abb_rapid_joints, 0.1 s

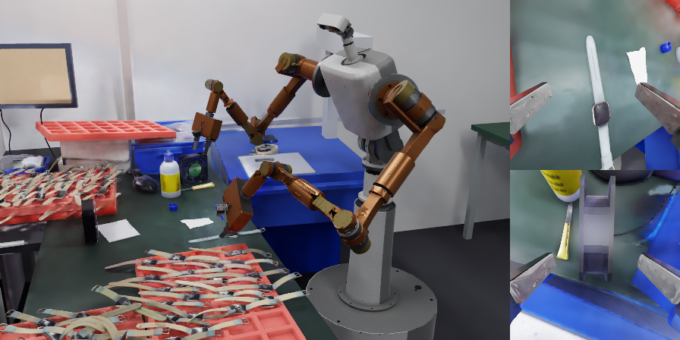R joints 132 -63 -60 -114 36 123 -9, 433 -497 142, 33 9 -94, 27 -96 0, 84. L joints 22 69 -31 -99 -32 66 -76, 517 105 71, 40 -45 -80, -16 -89 42, 84. Camera 968 1679 860, -32 -88 -34, -94 34 0
T_ROB_R: MoveAbsJ [131.9,-62.9,-59.6,-113.7,36.1,122.7,-8.8], vmax, fine, tool0;
T_ROB_R: g_MoveTo 83.5;
T_ROB_L: MoveAbsJ [21.8,68.7,-31.0,-99.3,-32.3,65.8,-76.3], vmax, fine, tool0;
T_ROB_L: g_MoveTo 83.7;

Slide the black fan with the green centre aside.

T_ROB_R: MoveAbsJ [131.6,-63.0,-60.0,-113.4,35.9,121.9,-8.9], vmax, fine, tool0;
T_ROB_R: g_MoveTo 78.6;
